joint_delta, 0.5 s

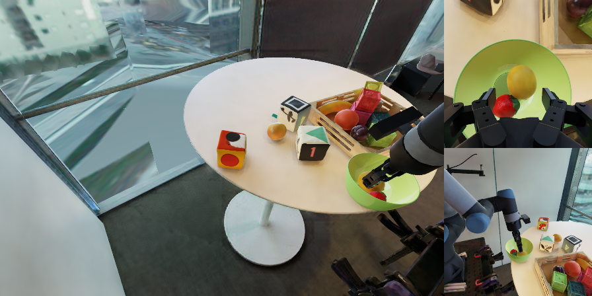R joints -199 -96 147 -155 -101 -10, 366 -35 82, 16 -26 -95, -20 -95 22, 63. Camera 320 451 501, 58 -38 -72, -55 -84 0

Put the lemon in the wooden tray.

R487576514407503488499
